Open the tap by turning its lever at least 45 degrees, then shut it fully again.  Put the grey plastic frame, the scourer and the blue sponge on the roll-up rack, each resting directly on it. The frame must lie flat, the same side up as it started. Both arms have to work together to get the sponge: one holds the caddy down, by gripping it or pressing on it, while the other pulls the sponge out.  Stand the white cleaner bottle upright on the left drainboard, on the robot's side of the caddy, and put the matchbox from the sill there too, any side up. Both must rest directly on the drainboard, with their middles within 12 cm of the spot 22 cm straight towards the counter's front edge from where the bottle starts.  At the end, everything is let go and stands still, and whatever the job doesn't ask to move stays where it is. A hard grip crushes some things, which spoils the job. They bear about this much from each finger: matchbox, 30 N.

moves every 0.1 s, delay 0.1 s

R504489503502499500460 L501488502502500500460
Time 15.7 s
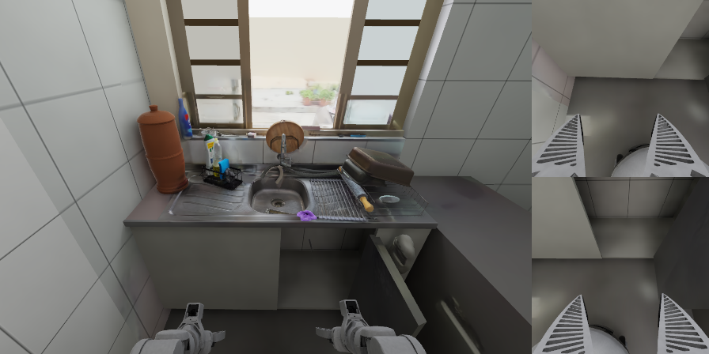C530 R560714347499587550600501501119e553608228 L446715343500588548600498502118e437607227 E500530

R508477505504498501460 L502476503504501500460
R514466505506496501460 L504464503506501500465
R517460505507495501460 L505457503507502500490
R521451507509495501471 L505448504508502500500
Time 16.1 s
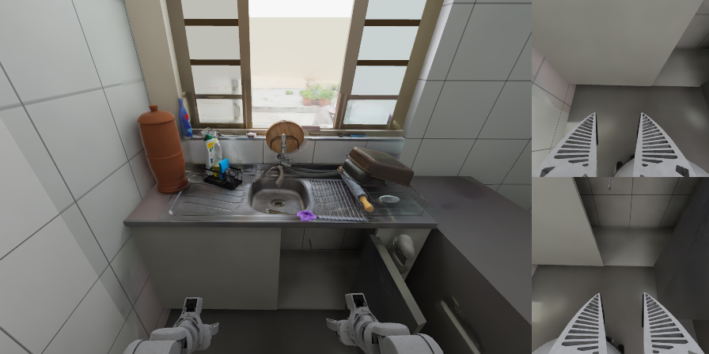C530 R563703350495583556600502505053e557607225 L447703345501584554600498501067e436606222 E500530

R523445509510494501494 L506441504509502500500
R523442509510494501500 L507438505509502500500
R522441510510494501500 L506438505509502500500
R521442510511493501500 L506437505510502500500
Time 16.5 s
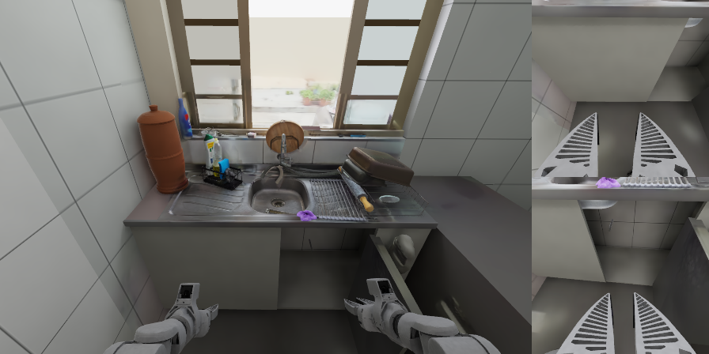C530 R572680355489574567599503513034e568606218 L449679349502576565600498498065e436604214 E500530

R521442511511493501500 L506437505510502500500
R520442510510493501500 L506438505510503500500
R520441511510493501500 L506437506510503500500
R520441512511493501500 L506438506510502500500
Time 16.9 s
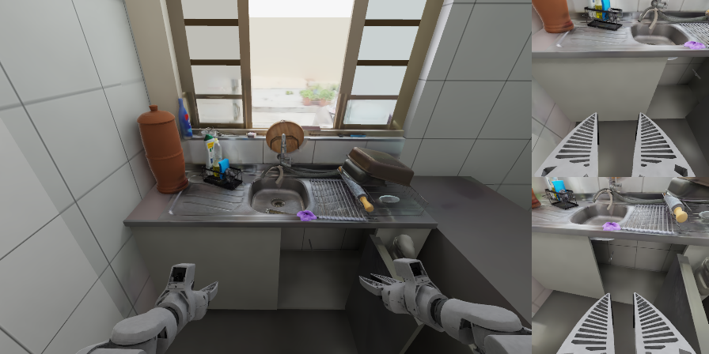C530 R582655360481562576597503523034e578604216 L451652352505565576600499495065e435602209 E500530

R519441512511493501500 L507437507510502499500
R516450510509494501500 L507446505508502499500
R514457509508495501500 L505454505507502500500
R511465508507497501500 L504463505506501500500
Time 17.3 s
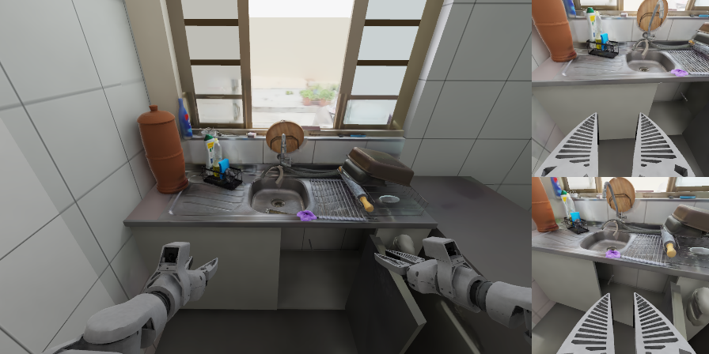C530 R589633364473551582595501531034e586602217 L453629354507555583600499493065e434602208 E500530

R509471507505497500500 L504469504505501500500
R504483504503498500500 L503483502
R502493503 L501494501
R499497501
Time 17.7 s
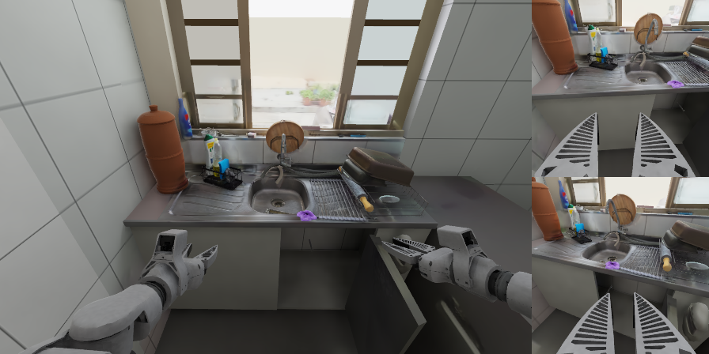C530 R593624366470546584594499534034e589601219 L454619356507551586600499492065e433602209 E500530

R499498501
R499498501
R499498501
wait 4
B505501500
B510502501
B514504501
B518505501
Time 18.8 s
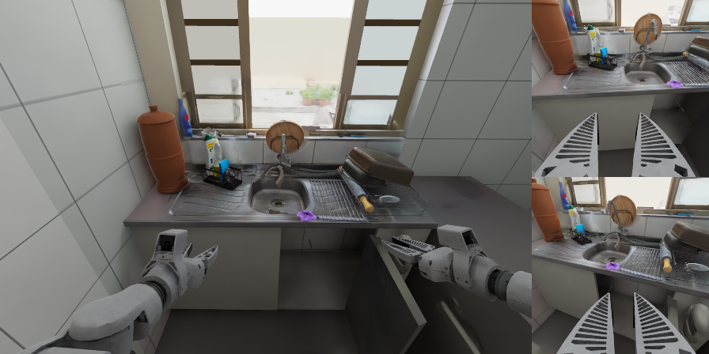C530 R594624369469545584594499535034e592602222 L456620357507551586600499492065e436603211 E500530

B520506501
B521506501
B521507501
B522507501
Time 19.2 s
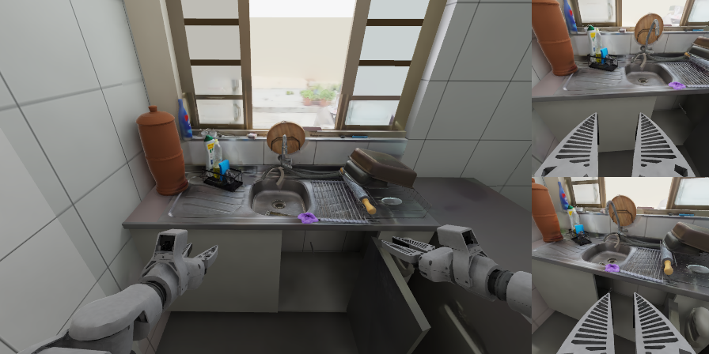C530 R595626370471545584594499533034e590603223 L456622361509551586600499490065e434605214 E500530

B522507501
B522507501
B521507501
B521507501
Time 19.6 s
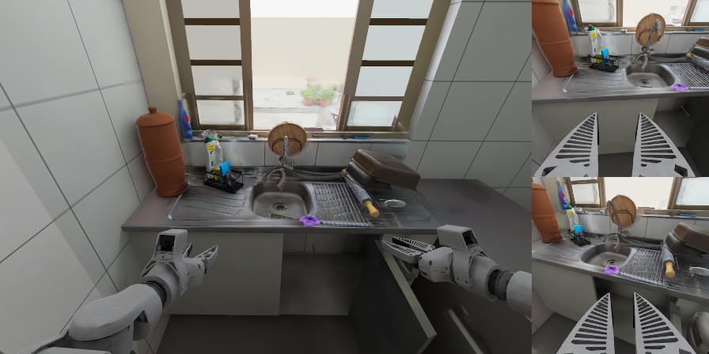C530 R594625369470545584594499534034e591603221 L455621358508550586600499491065e435604212 E500530

B521507501
B521507501
B522507501
B522507501
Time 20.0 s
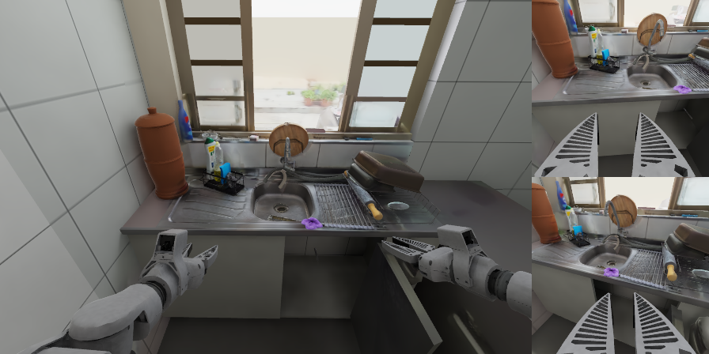C530 R594628365472545584595499532034e588605218 L456624357509551586599499489065e432607211 E500530

B522507501
B522507501
B521507501
B521507501
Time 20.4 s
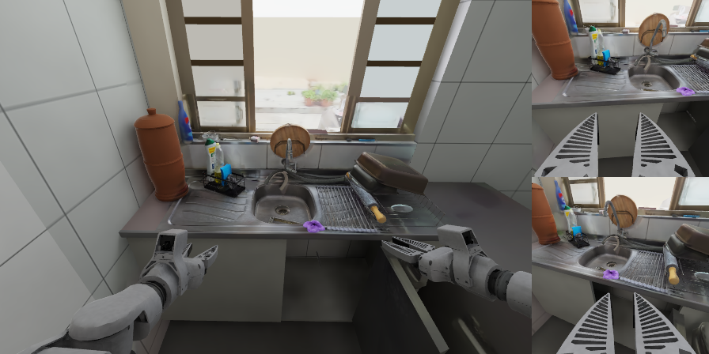C530 R595627368469545584594499535034e592604221 L456622357507550586600499492065e436606210 E500530

B521507501
B521507501
B521507501
B521507501
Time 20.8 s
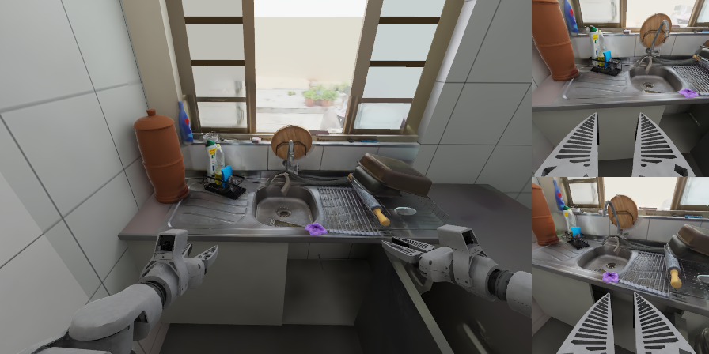C529 R593628367470545584594499534034e591605220 L455624356508550586600499492065e435607210 E500530

B522507501
B522507501
B522507501
B522507501
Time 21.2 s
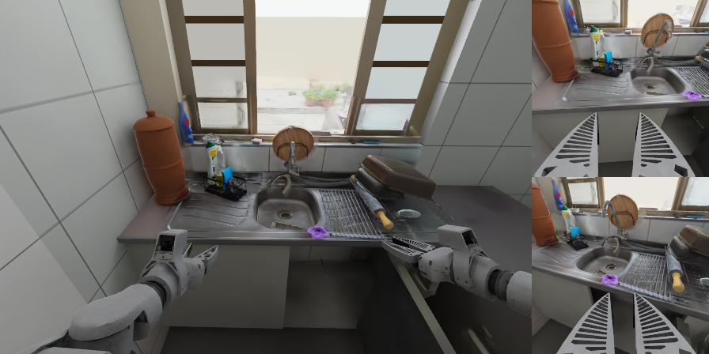C530 R594627368470545584594499534034e590604221 L455623358508550586600499491065e434606211 E500530

B521507501
B521507501
B521507501
B521507501
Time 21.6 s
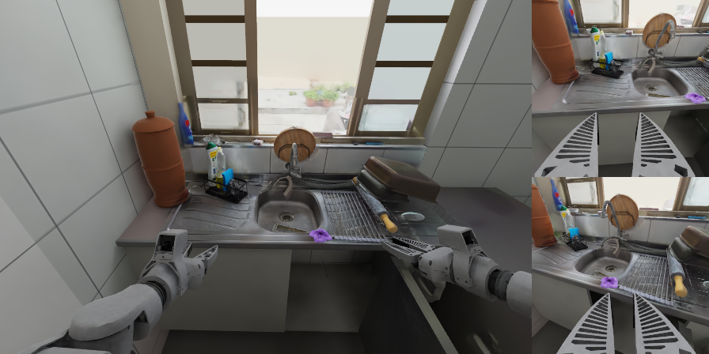C531 R592627369470545584594499534034e589604221 L454622358508551586600499492065e433606211 E500530

B521507501
B522507501
B522507501
B522507501
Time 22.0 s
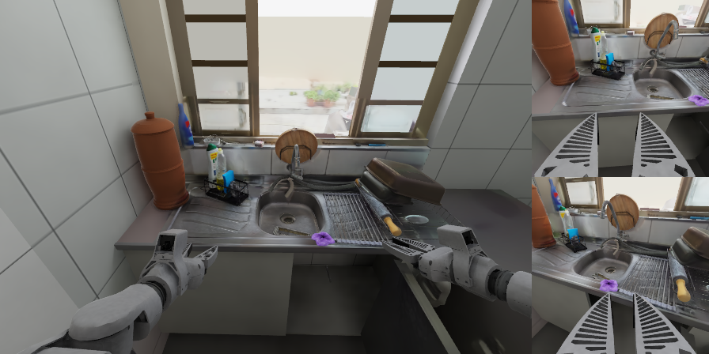C531 R593627370470545584594499534034e590604223 L455622360508550586600499491065e434605214 E500530

B522507502
B521507501
B521507501
B521507501
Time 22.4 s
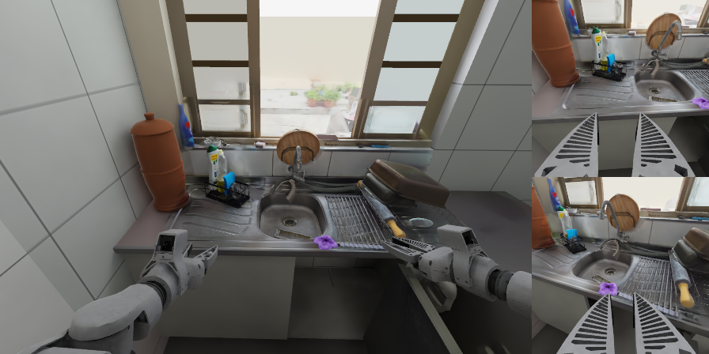C530 R592628367470545584594499534034e588605219 L453623356508551586600499491065e432606210 E500530

B521507501
B521507501
B522507501
B522507501
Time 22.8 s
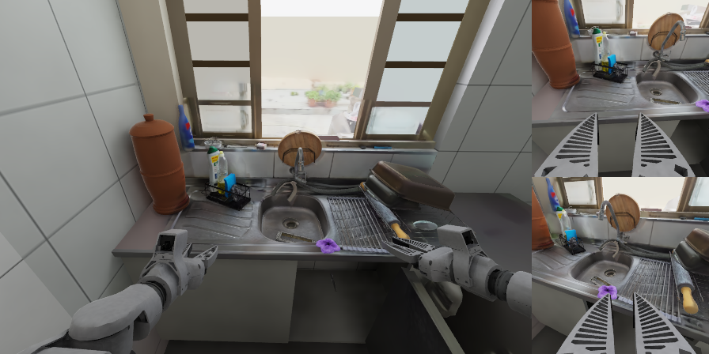C530 R595627367469545584594499535034e593604220 L456623355507551586600499492065e437606208 E500530

B522507501
B522507501
B521507501
B521507501
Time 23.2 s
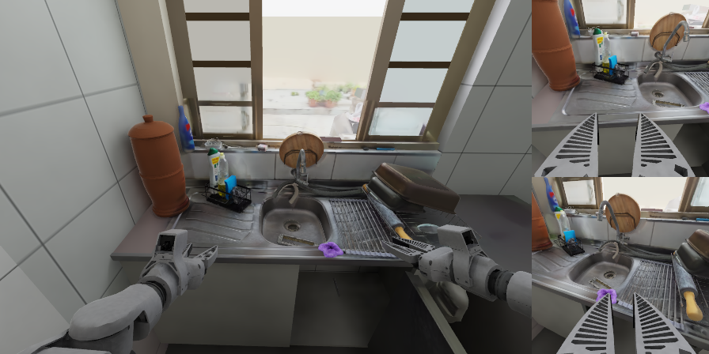C531 R593628368469545584594499535034e592605221 L455623356507550586600499493065e436607209 E500530

B521507501
B521507501
B522507502
B522507501
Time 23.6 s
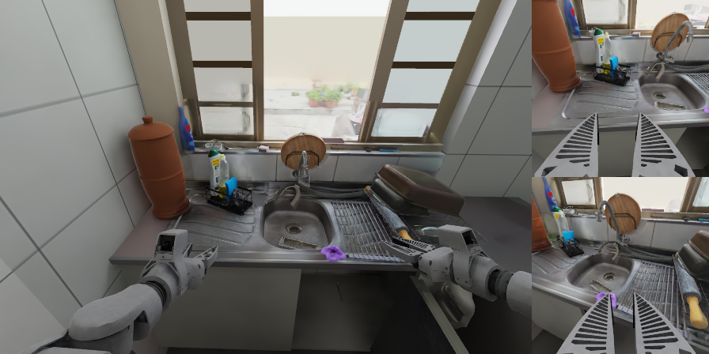C530 R595626371469545584594499535034e593604223 L457622359507550586600499492065e437605212 E500530

B522507501
B522507501
B521507501
B521507501
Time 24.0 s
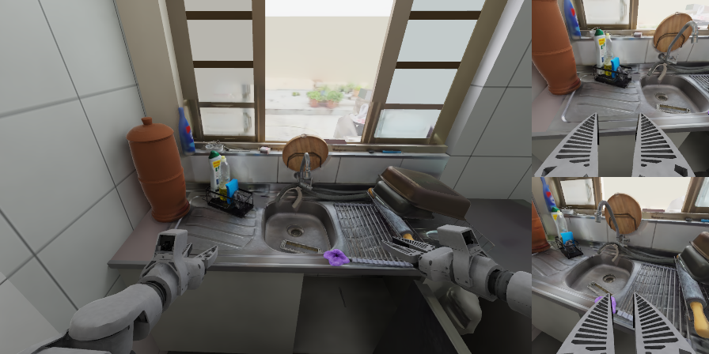C530 R597628369469545584594499535034e595605222 L459624358507550586600499492065e439607211 E500530

B521507501
B521507501
B521507501
B522507502
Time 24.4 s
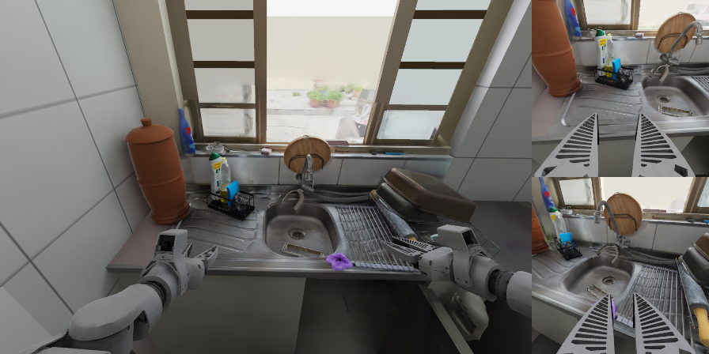C530 R593628372470545584594499534034e590605225 L455623361508550586600499492065e434606215 E500530

B522507501
B522507501
B522507501
B521507501
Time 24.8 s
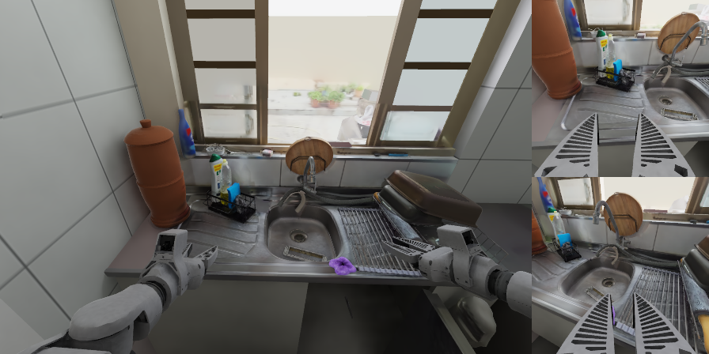C530 R594625369470545584594499534034e591602221 L456621358508550586600499491065e435604212 E500530

B521507501
B521507501
B521507501
B522507501
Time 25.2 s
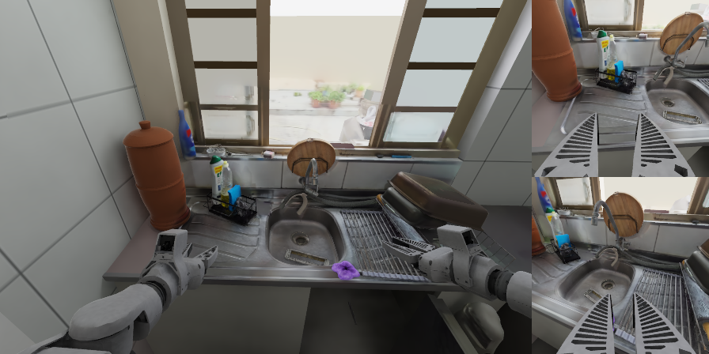C530 R593627370470545584594499534034e590604223 L455622360508550586600499491065e434605213 E500530

B522507501
B522507501
B522507502
B521507502
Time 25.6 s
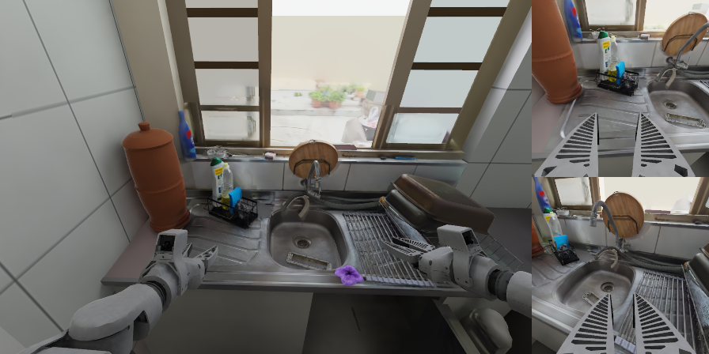C530 R594626368469545584594499535034e592603220 L456621356507550586600499492065e436604209 E500530

B521507501
B521507501
B521507501
B522507501
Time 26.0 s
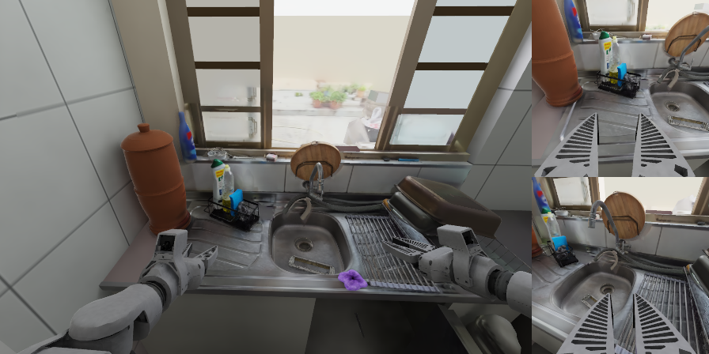C530 R593624368471545584594499533034e588601221 L455620359509550586600499490065e432603213 E500530

B522507501
B522507501
B522507501
B521507501
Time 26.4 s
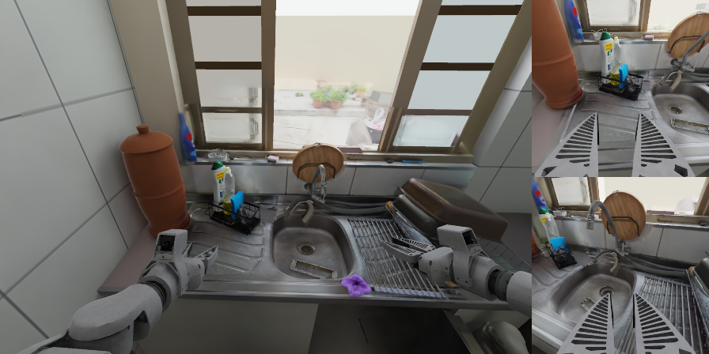C530 R590626369470545584594499534034e588604222 L452622358508550586600499492065e432605212 E500530

B521507501
B521507501
B521507501
B522507501
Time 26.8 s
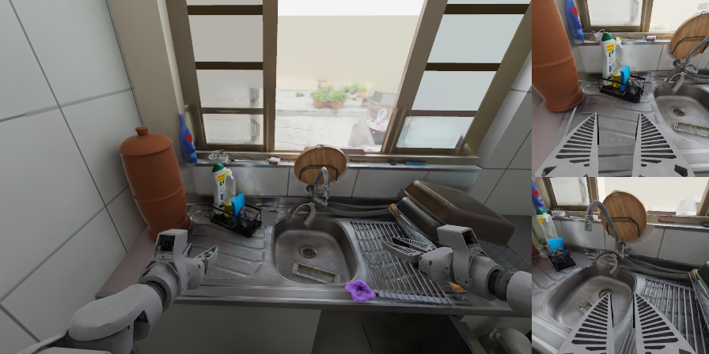C530 R591624374470545584594499534034e589601226 L453619362508550586600499492065e433602216 E500530

B522507501
B522507501
B522507501
B521507501
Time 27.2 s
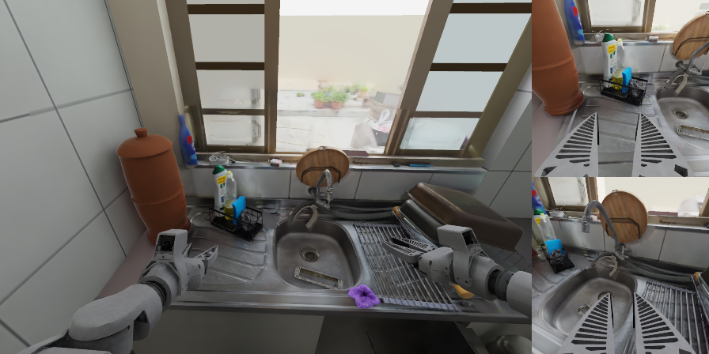C530 R593626369470545584594499534034e589603221 L454622358508550586600499491065e433605212 E500530

B521507501
B521507501
B521507501
B522507501
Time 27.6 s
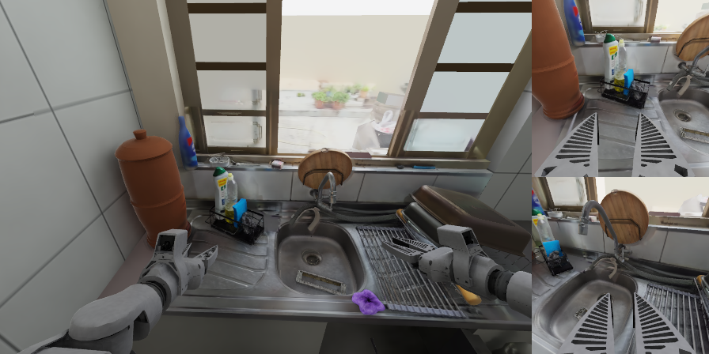C530 R595628368470545584594499534034e591605220 L456623358508550586600499491065e435606212 E500530

B522507501
B522507501
B522507501
B521507501
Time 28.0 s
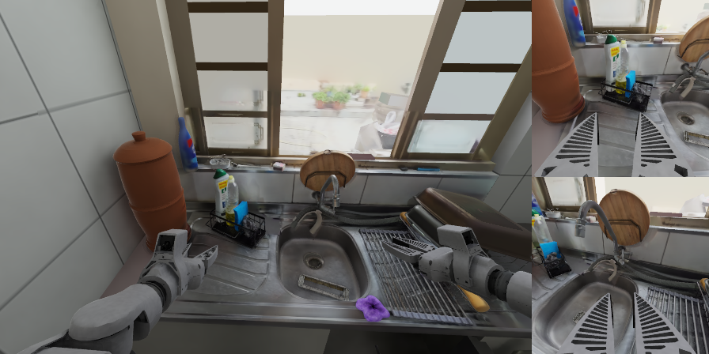C530 R593624369470545584594499534034e590601222 L455619358508550586600499492065e434602212 E500530

B521507501
B521507501
B521507501
B522507501
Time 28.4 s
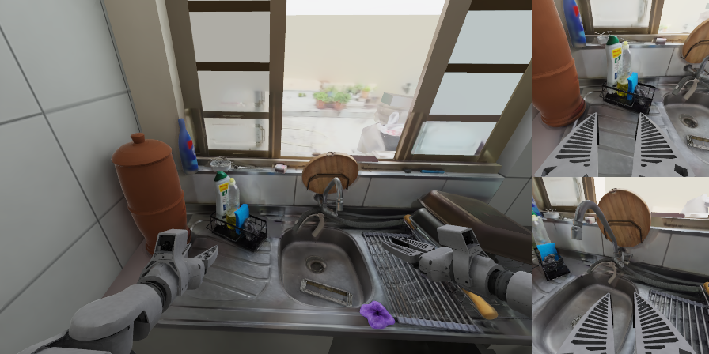C531 R594628367470545584594499535034e591606220 L456624356507550586600499492065e435607210 E500530

B522507502
B522507501
B522507501
B521507501
